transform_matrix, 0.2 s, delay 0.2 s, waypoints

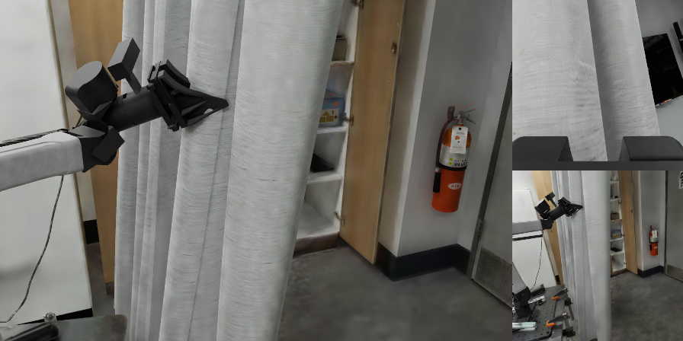R 402 165 512, 90 -24 35, -15 -95 -28, 10. Camera 321 -607 708, 17 91 -38, 98 -18 0
matrix: -0.403 -0.147 0.903 0.402 -0.203 -0.948 -0.245 0.165 0.892 -0.282 0.352 0.512; gripper: 0.010

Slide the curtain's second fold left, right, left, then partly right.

matrix: -0.432 0.072 0.899 0.377 -0.303 -0.951 -0.069 0.238 0.849 -0.302 0.433 0.534; gripper: 0.000
